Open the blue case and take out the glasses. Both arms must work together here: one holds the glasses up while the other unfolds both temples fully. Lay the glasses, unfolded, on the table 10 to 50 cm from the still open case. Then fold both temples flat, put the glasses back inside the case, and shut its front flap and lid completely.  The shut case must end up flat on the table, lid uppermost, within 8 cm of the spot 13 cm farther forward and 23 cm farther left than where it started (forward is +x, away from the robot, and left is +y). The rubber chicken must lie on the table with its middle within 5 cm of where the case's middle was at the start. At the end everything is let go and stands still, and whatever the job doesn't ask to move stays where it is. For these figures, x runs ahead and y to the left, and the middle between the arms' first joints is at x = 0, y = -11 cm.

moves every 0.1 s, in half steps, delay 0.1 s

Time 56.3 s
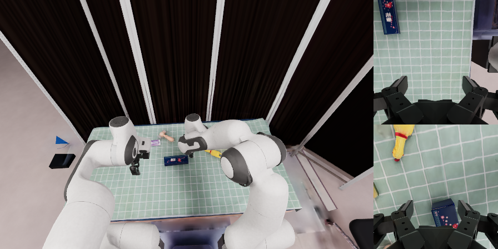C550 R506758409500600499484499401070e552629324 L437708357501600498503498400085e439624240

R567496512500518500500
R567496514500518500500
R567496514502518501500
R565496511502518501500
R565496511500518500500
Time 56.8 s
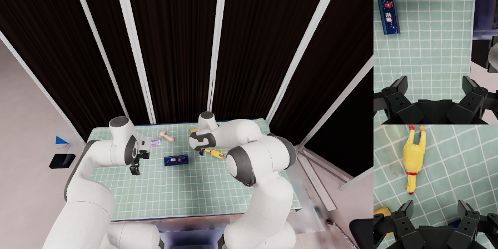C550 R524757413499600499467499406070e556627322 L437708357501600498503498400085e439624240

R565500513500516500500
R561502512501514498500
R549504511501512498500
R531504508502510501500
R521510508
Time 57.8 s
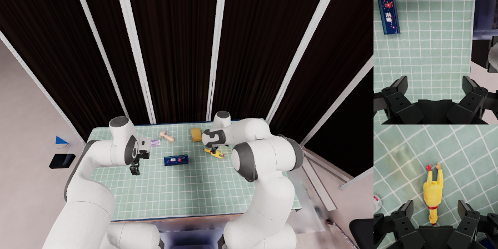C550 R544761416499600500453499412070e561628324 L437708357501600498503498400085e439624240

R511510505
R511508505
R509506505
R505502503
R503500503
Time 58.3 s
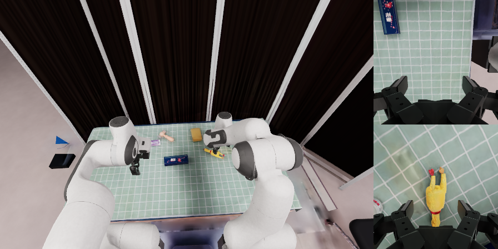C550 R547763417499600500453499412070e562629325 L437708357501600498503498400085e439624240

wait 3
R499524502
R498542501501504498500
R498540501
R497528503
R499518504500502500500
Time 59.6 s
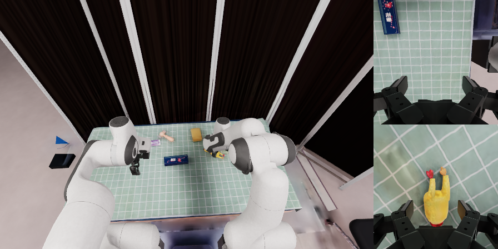C550 R546774417499600499450499413070e561634332 L437708357501600498503498400085e439624240

R499518502
R501516502
R499510502
R499504502
hold
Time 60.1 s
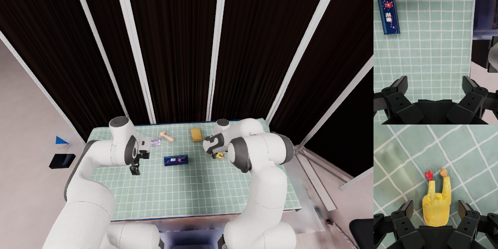C550 R546778417499600499450499413070e561636334 L437708357501600498503498400085e439624240

hold
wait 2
R500500500500502500460
R500500500500500500460
R500500500500500500460
R500500500500500500460
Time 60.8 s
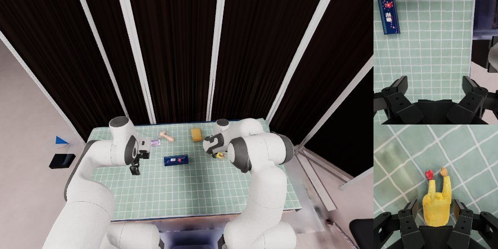C550 R546778417499600500450499413051e561636334 L437708357501600498503498400085e439624240

R500500500500500500460
R500500500500500500463
R500500500500500500469
R500500500500500500470
R500500500500500500470
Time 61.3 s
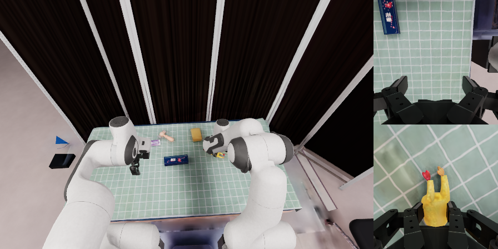C550 R546778417500600500450499413029e561635334 L437708357501600498503498400085e439624240

R500500500500500500470
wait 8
R500472500
R501444498
R497436479
R493452457
R490486437
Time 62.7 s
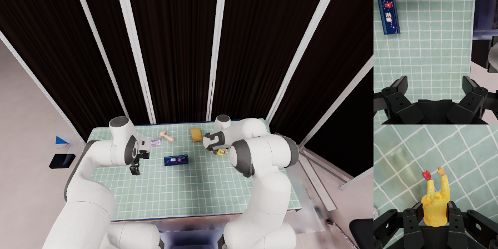C550 R546768416500600500450500413029e561630327 L437708357501600498503498400085e439624240

R489496431
R492498444
R491496442
R492496438
R491498440
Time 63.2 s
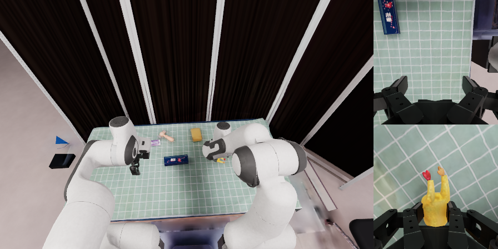C550 R544767400500600499450499413029e560625318 L437708357501600498503498400085e439624240

R491506448
R493516457
R493516463
R497518481
R499520496
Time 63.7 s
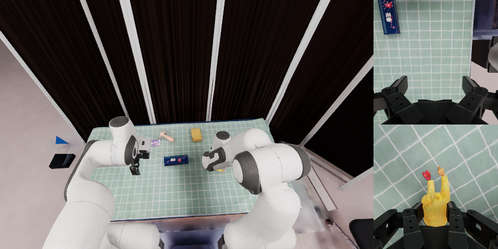C550 R542770388499600499450499413029e559622313 L437708357501600498503498400085e439624240

R502526501
R500524500
R499514502
R498510499
R500510500
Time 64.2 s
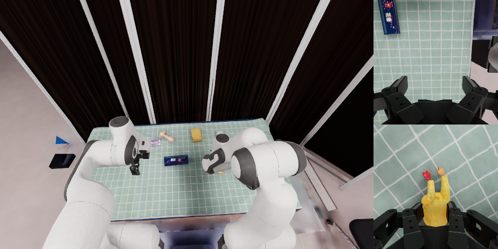C550 R542775388499600499450499413029e559624317 L437708357501600498503498400085e439624240

R502514501
R502514501
R499510502
R498504501
hold
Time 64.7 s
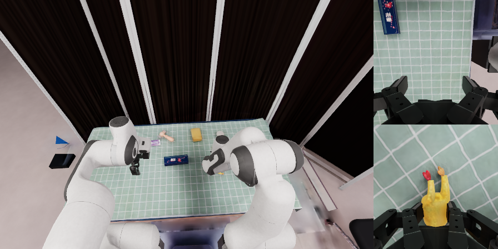C550 R542778388499600500450499413029e559626320 L437708357501600498503498400085e439624240

hold
hold
hold
hold
R501500498500500500514 L516516519496500499487
L531534537492498500487
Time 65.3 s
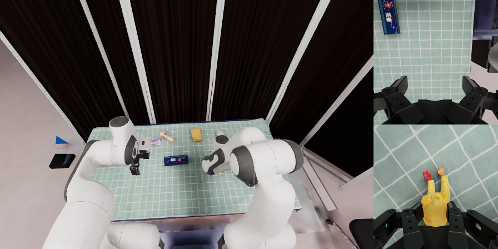C550 R542778388500600500450499413029e559626320 L437708357501600498503498400083e439623241

L541546554490498499490
R500500500500500500494 L527528538
R500500500500500500517 L523518531496498499487
R500500500500500500519 L529524532494498500487
R500500500500500500524 L541544548490498499491
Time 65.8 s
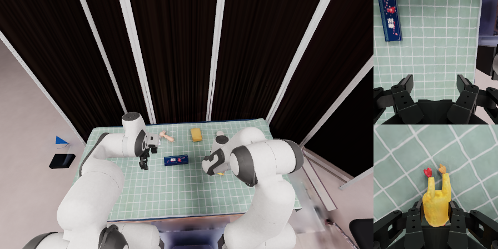C550 R542778388500600500450499413040e559626320 L445716367502600491505491400064e439618257

R500500500500500500515 L527532538494498500500
R500478500500500500505 L522522533496498499487
R500456500 L528522534496498501487
R501440498 L541542548492498500491
R499462496 L530534537494498500500
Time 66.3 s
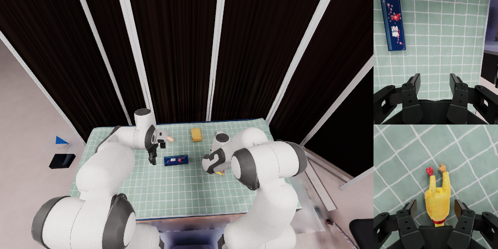C550 R542772388500600500450500413060e559623315 L453725376502599485506485401046e440615275

R499468498 L522524533494498498488
R496460501 L526522534494498500487
R495438503 L539540548490498499491
R496458501 L528532534492498500500
R493462504 L522522533494498500487
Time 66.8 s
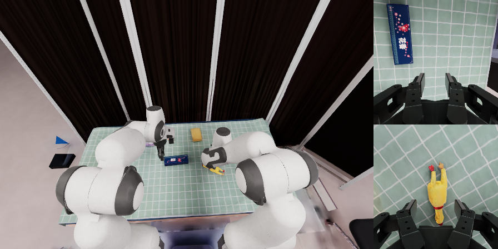C550 R541760388500600500450500413060e559619304 L461735386502597478508478403033e442617295

R489454510 L528522534494498500487
R484428512 L541542548492498500487
R489450503 L528534534494500500495
R497490497 L520524532494498500487
R501512498 L526522536494498500487
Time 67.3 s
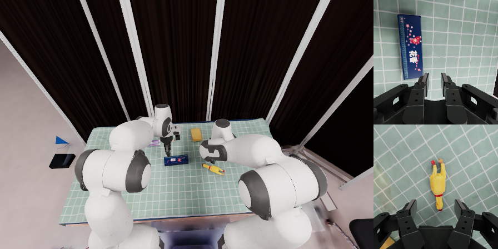C550 R539748390500600500450500413060e559617296 L468742395503596472509472404018e444623311

R499504502 L539542548490498499490
R498496501 L529534532494498500500
L517528523496500501493
L513524520496500499493
L519540524
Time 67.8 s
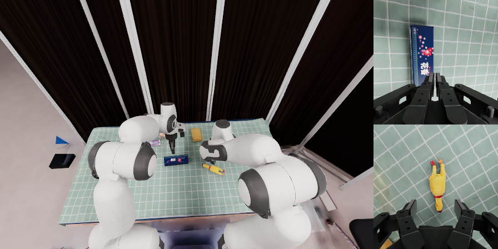C550 R539749390500600500450500413060e559617297 L475750403504594467510467406003e446630323

L516534519496498501500
L506520508
L499516502
L498524501
L499526502
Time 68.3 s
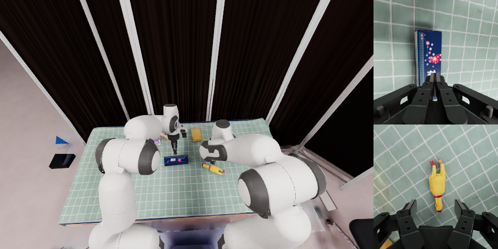C550 R539749390500600500450499413060e559617297 L477757406504594465511465407001e447635329

L499518502
L499512502
L499514502
L499518502
L499514502
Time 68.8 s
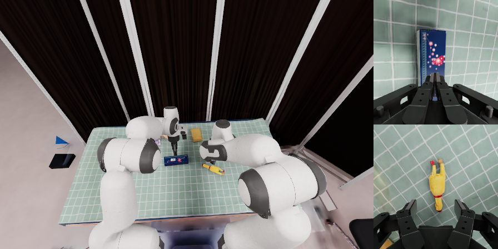C550 R539749390500600500450499413060e559617297 L477761406504594465511465407001e447636331

L499506502
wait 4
L500508500
L502512501
L501518502
L503518503500502500499
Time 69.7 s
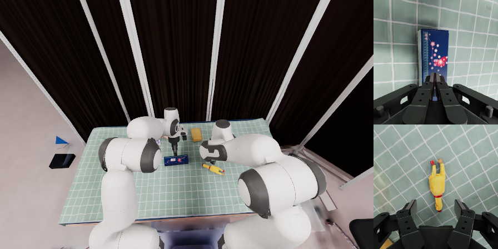C550 R539749390500600500450499413060e559617297 L477764406504594465511465407001e448637332

L503516503
L503514503
L501512502
L499510502
L501510502
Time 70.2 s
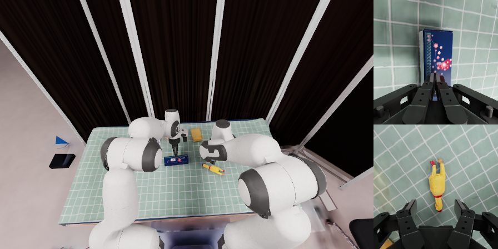C550 R539749390500600500450499413060e559617297 L478767406503594465510465407001e448639334

L501510502
L501510502
L499510502
L500500500
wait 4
L500502500
L500506500
L501508502
L501508504496500499499
L499508510494500498499
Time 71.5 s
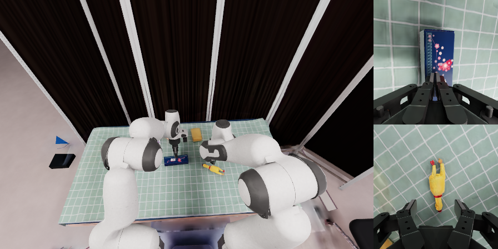C550 R539749390500600500450499413060e559617297 L478768406503594465510465407001e448640335

L500506515492500498499
L499506518494500498499
L500508516492500498499
L500508515492500498499
L500508515490500497499
